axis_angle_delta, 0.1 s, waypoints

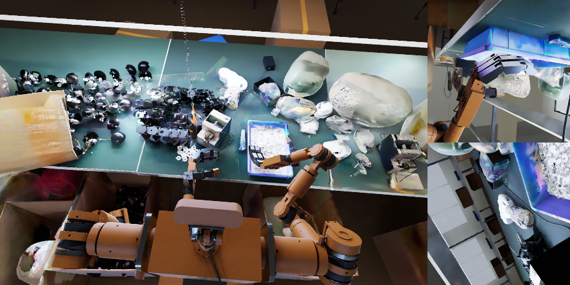R 603 -336 166, 97 -8 24, -12 -98 17, 114, tips -131 -32 146, -229 -163 107, -205 -195 105, -175 -220 94. L 414 -10 163, -9 -99 15, 63 -17 -76, 111, tips -132 43 141, -203 167 113, -179 197 109, -150 222 99. Camera -100 -12 1269, 52 2 -86, 8 -100 2

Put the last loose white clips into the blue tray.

right position: 0.3 -1.4 -1.7; rotation: 0.96 0.27 0.05 10.8; gripper: 11.4; thumb: 0.0 -0.1 0.0; index: 0.1 0.0 0.1; middle: 0.1 0.1 0.1; ring: 0.1 0.0 0.1
left position: 0.0 -0.1 0.1; rotation: 0.11 -0.60 -0.79 0.2; gripper: 11.1; thumb: -0.1 0.1 -0.1; index: 0.0 0.0 0.0; middle: 0.0 0.0 -0.1; ring: 0.0 0.0 0.1
